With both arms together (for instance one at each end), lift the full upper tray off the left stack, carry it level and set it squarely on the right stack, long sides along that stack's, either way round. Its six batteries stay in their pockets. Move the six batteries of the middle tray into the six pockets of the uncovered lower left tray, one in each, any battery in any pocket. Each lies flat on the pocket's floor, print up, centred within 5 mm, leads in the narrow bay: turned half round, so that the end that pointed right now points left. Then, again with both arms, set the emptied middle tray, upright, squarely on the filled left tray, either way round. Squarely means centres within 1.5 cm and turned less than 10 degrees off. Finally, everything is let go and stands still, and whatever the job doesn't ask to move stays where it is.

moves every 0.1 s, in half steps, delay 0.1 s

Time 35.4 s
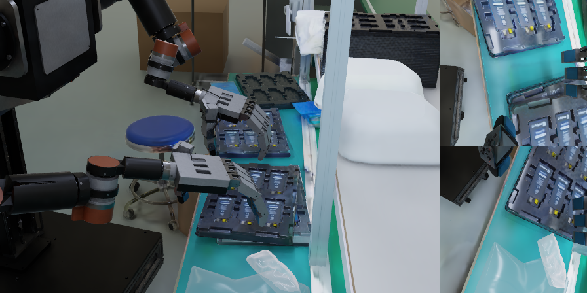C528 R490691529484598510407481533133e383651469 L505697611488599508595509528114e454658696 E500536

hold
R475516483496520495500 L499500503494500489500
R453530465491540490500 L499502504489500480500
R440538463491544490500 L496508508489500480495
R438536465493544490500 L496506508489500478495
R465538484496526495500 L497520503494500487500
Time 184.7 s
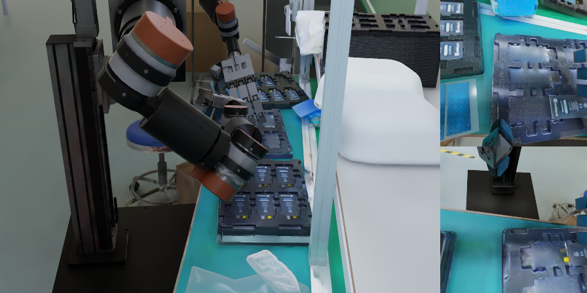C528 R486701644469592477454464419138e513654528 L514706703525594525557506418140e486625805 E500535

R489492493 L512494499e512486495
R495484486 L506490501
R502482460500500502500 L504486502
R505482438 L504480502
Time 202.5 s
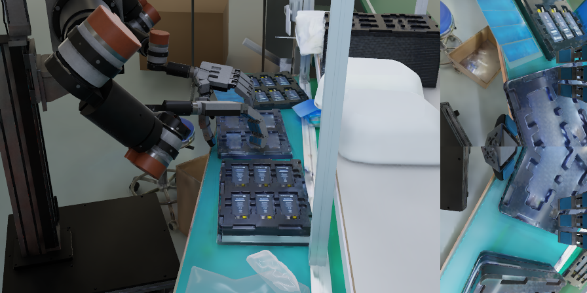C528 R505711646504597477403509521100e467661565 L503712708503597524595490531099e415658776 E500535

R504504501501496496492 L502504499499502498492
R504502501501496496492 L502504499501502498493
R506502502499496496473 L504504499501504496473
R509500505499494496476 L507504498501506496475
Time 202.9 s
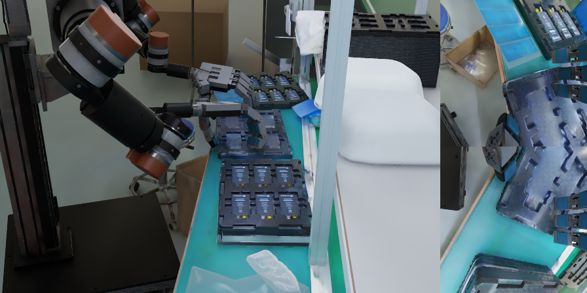C528 R506711647507597477402511519082e468661565 L504712708505597524595488529085e414658776 E500535

R506500502 L502504499
L499502502500502500507
L498500501
hold
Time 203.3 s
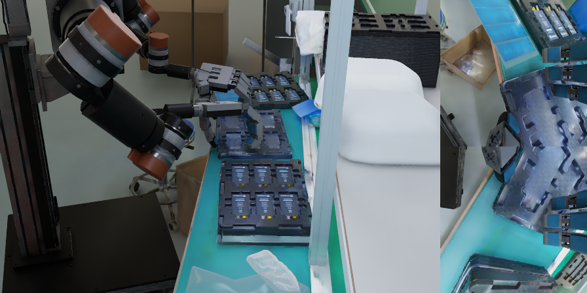C528 R507711648509597477402512516069e469661564 L504712708507597524595487527069e414658776 E500535

hold
hold
hold
R501496498 L500496500
R501492498 L500490500
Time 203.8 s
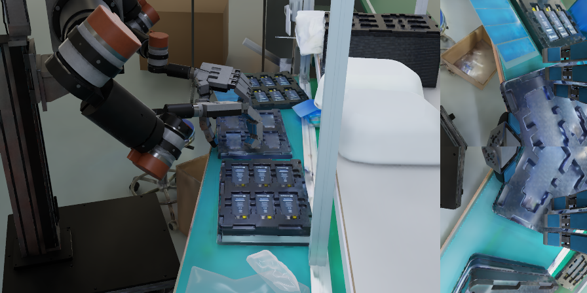C528 R506711648509597477402512516069e469661564 L504712708507597524595487527069e414658777 E500535

R501478498 L500478500
R500468500 L502468501
R502460501 L502458501
R502454501 L500452500
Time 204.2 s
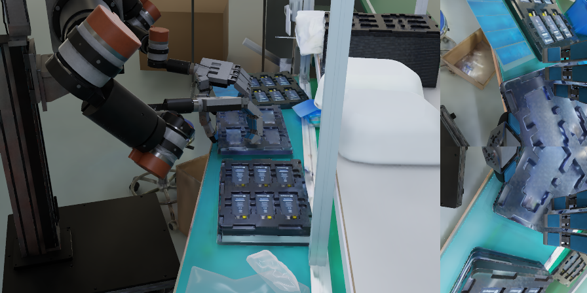C528 R506706647509597477402513516069e470660564 L504707708507597524596487527069e416656779 E500536

R500456500 L500454500
R500458500 L502458501
R500470500 L502470501
R502480501 L502480501
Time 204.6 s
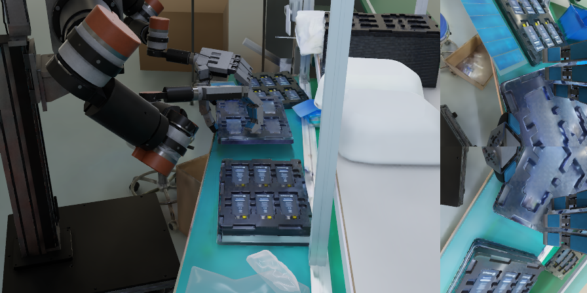C528 R506697647509597477402513516069e472659564 L504698708507597524596487527069e419652781 E500536

R502490501 L500490500
hold
hold
hold
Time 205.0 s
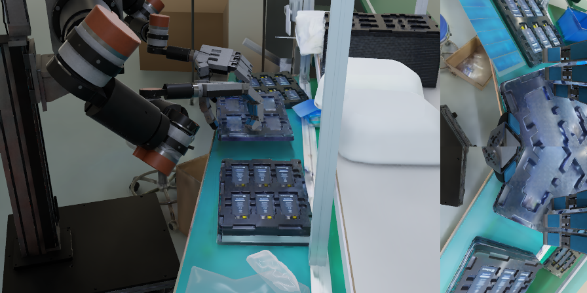C528 R507695647509597477402513516069e473658565 L504696708507597524595487527069e420651782 E500536

B504504503
B508507506
B512510509
B515512510
B517512512
B518512512
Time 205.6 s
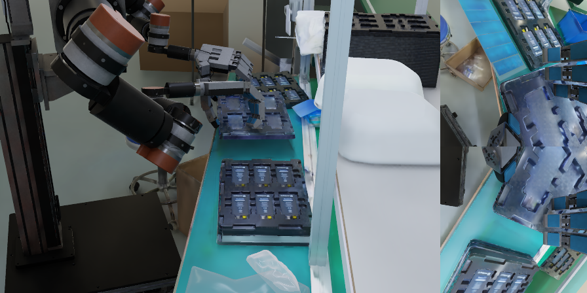C528 R508695651509597477402513515069e475658567 L505696711507597524595487528069e420651785 E500536

B518512513
B518512513
B518512513
B518513513
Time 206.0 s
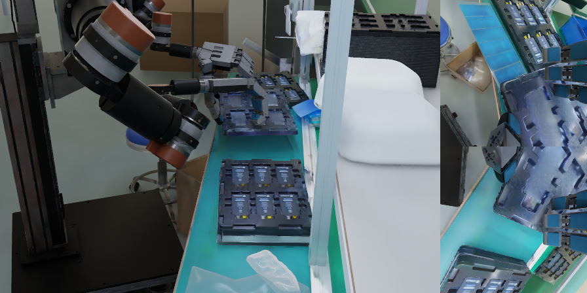C528 R511695657509597477402513513069e480658573 L506696718506597524595487530069e420651789 E500536

B518513513
B518513514
B518512514
B517512513
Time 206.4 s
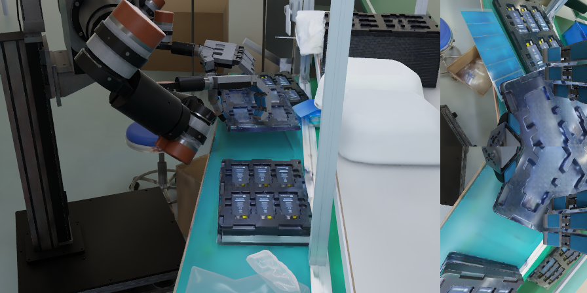C528 R514695664510597477401513511069e485658579 L508696724506597524594487532069e420651794 E500536

B517512513
B517512513
B518512513
B518512514
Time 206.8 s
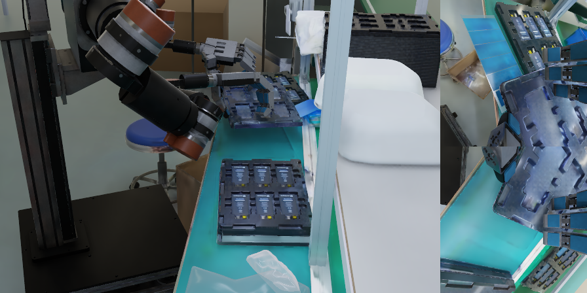C528 R516695670510597478401513509069e489658585 L509696731505597524593487534069e420651798 E500536

B518512514
B518513514
B518513514
B518513513
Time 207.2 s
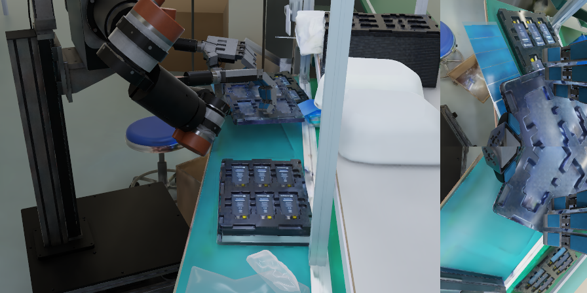C528 R519695677511597478401513507069e494658591 L510696737504597525592487536069e420651803 E500536

B518512513
B518512513
B518512513
B518512513
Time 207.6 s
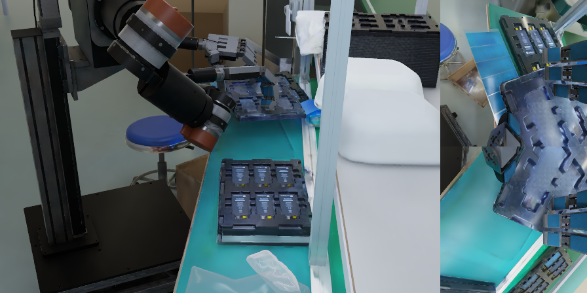C528 R521695684511597478401513504069e498658597 L511696744504597525592487538069e419651807 E500536

B518512514
B518512514
B518512514
B518512514
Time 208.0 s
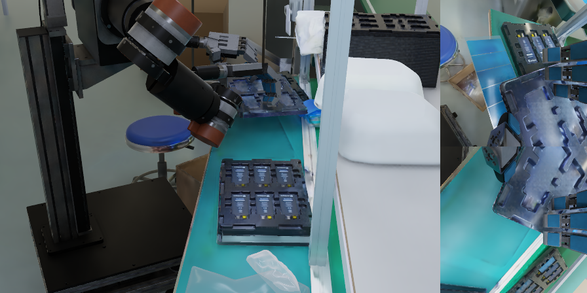C528 R524695691512597478401513502069e502658604 L512696750503597525591487540069e419651812 E500536

B518512513
B518512513
B518513513
B518513513
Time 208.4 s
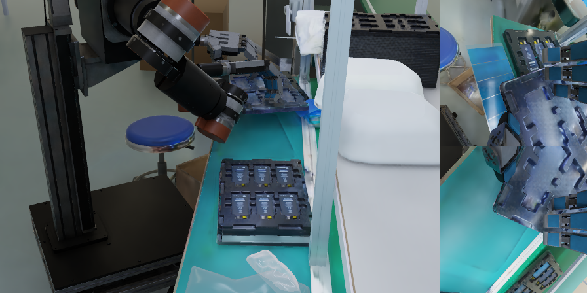C528 R526695698512597479401513500069e506658610 L513696757503597525590487542069e418651816 E500536

B518513513
B518512514
B518512514
B518512514
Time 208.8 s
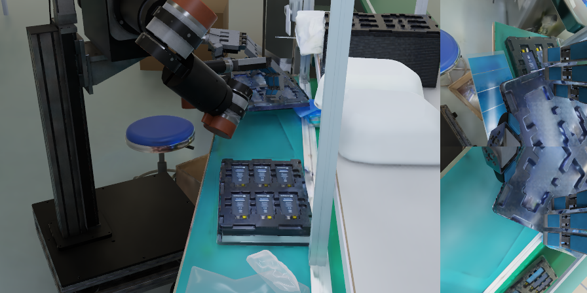C528 R527695705513597479401513498069e510658617 L513696764502597525589487544069e417651821 E500536

B518512514
B518512513
B518512513
B518512513
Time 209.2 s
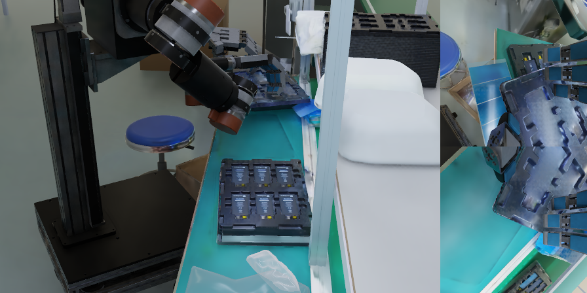C528 R529695712513597479401513495069e514658623 L514696770502597525588487546069e416651825 E500536

B518512513
B518512514
B518512514
B518512514
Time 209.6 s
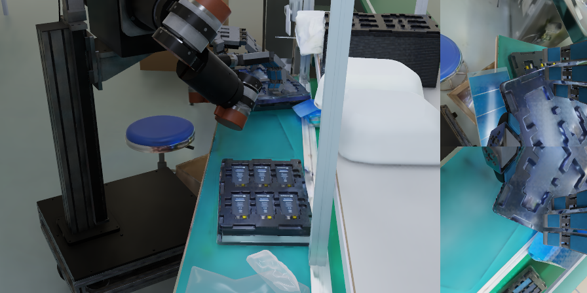C528 R531695719514597480401513493069e517658630 L514696777501597525587487548069e415651829 E500536

B518512513
B518512513
B518512513
B518512513
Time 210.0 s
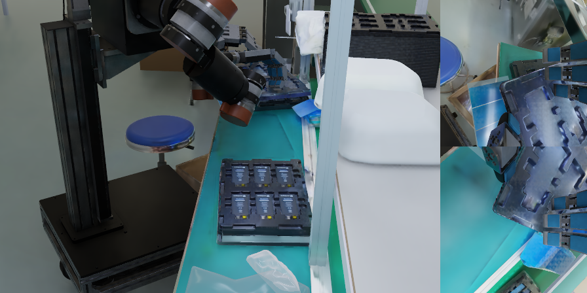C528 R532695726514597480401513491069e521658637 L514696783500597525586487550069e414651834 E500536

B518512513
B518512514
B514509510
B510506507
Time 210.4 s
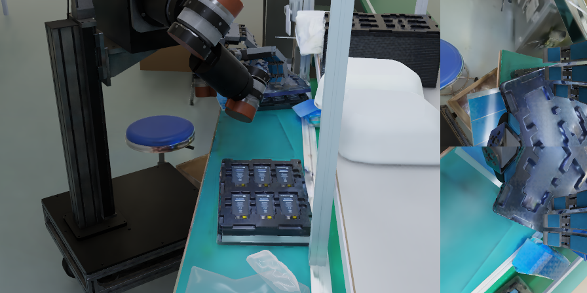C528 R533695733515597480401513489069e524658643 L514696790500597525584487552069e413651838 E500536

B506503505
hold
hold
hold
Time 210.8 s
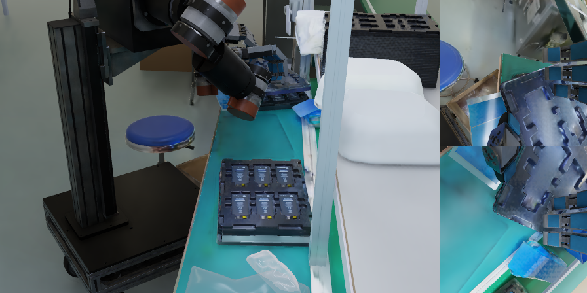C528 R534695735515597480402513488069e525658646 L514696792500597525584487553069e413651840 E500536

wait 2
R501502503500502500500 L508502505500502500500
R501506506500506500500 L517504511500506500500
R502510511500514500500 L529508521500512500500
R504512517500518500500 L541512528500518500500
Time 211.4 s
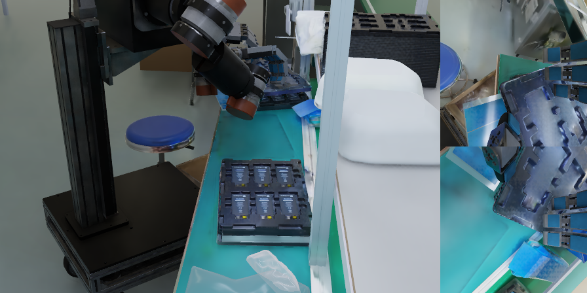C528 R534696736514597480401513492069e523658648 L516697794501597525586487549069e413650841 E500536

R504520517500514500500 L540520527500516500500
R503528514500512500500 L533528523500512500500
R500528507500508500500 L519528512502506501500
R498524503 L506524506
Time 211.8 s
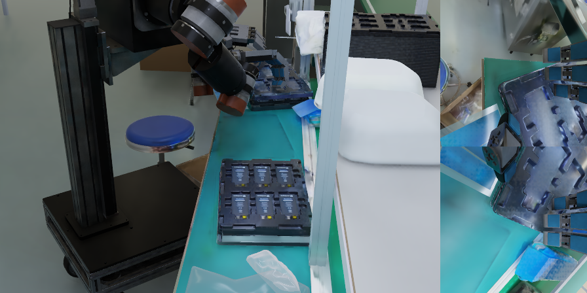C528 R535701739512597479401513502069e516658653 L524701799503597525591487540069e414647843 E500535

R500522500 L502522501
R501520498 L500520500
R501514498 L500514500
R500510500 L500510500
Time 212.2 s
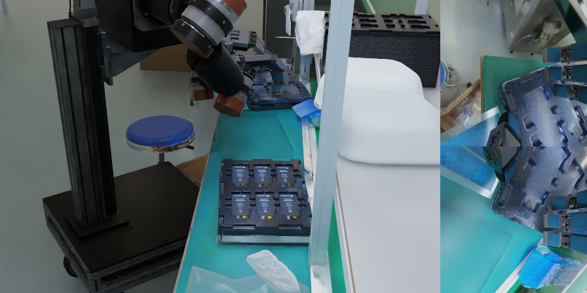C528 R535705740512597479401512503069e514658654 L524706799503597525591487540069e413649841 E500535

R498506499500500500524 L497506501500500500525
R497502498500500500524 L496502500500500500525
R494498498500500500524e506494506 L496498500500500500523
R491496499500500500516e505492508 L494496498500500500518
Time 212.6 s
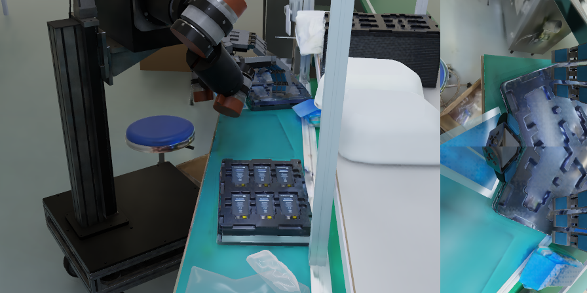C528 R535706739512597479401512503090e514659654 L524706799503597525591487540089e413650840 E500535

R494496501500500500507 L496498500500500500508
hold
hold
hold
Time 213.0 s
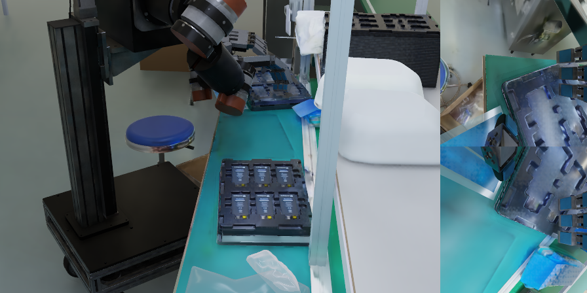C528 R534706739511597479401512503100e514658654 L523706799503597525591487540100e413650841 E500536

R499488497 L498488499
R496478495 L494476498
R483464482500500500505 L481464497500500500505
R470454469500500500505 L467454493500500500505
R462458459 L458456492
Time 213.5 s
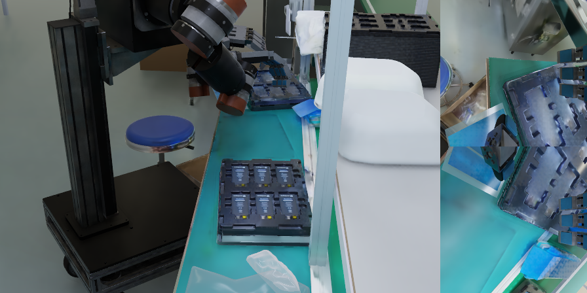C528 R532699736512597478401513503103e516658654 L520700798503597525591487540103e412647845 E500536

R456464453 L450462492
R466478464 L461476494
R477488476 L474486496
R489494488 L488494497
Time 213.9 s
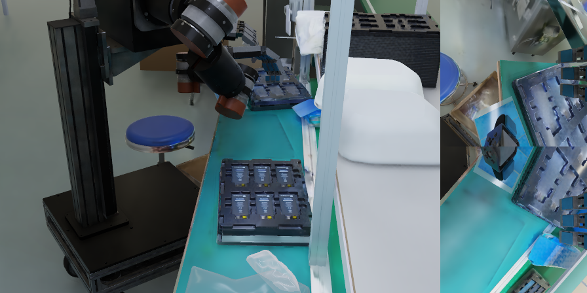C528 R524693728512597478401513503104e516660651 L511693797503597525591487540105e410643851 E500536

R497500498
hold
hold
hold
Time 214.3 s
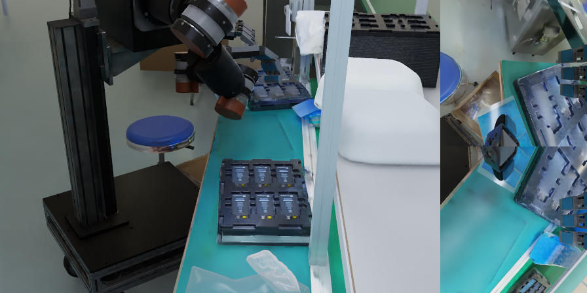C528 R523692727511597478401512503104e515660651 L510693796503597525591487540105e409643851 E500536

hold
hold
hold
hold
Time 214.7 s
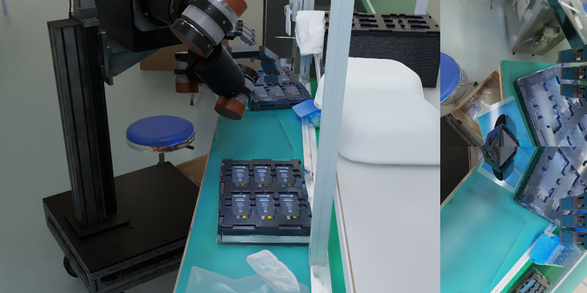C528 R523692727511597478401512503104e515660651 L510693796503597525591487540105e409643851 E500536

hold
hold
hold
hold
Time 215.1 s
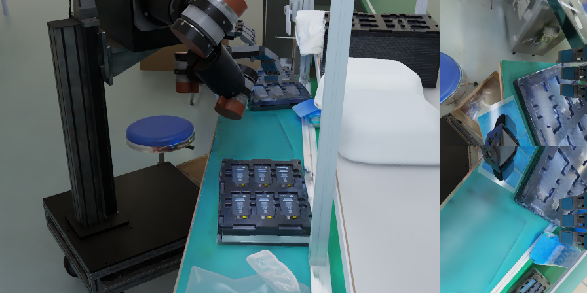C528 R523692727511597478401512503104e515660651 L510693796503597525591487540105e409643851 E500536

hold
hold
hold
hold
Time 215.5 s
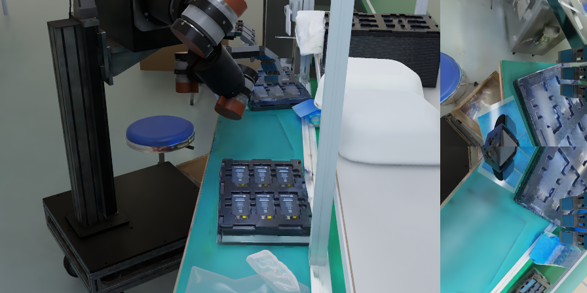C528 R523692727511597478401512503104e515660651 L510693796503597525591487540105e409643851 E500536

done
